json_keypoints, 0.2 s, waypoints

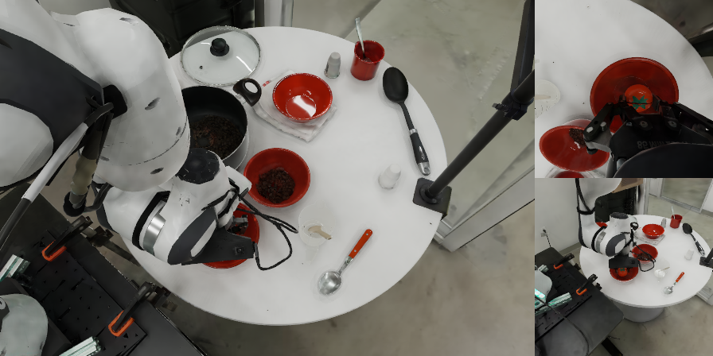R 384 -105 38, -1 0 -100, -72 70 1, 54. Camera 248 -368 871, 34 30 -89, 64 -77 -1
{"arm": {"points": [385.7, -105.7, 157.8, 411.0, -131.2, 37.4, 357.9, -79.3, 38.1]}}

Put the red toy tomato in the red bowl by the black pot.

{"arm": {"points": [393.5, -107.3, 147.9, 407.1, -120.7, 27.8, 379.1, -93.5, 28.0]}}
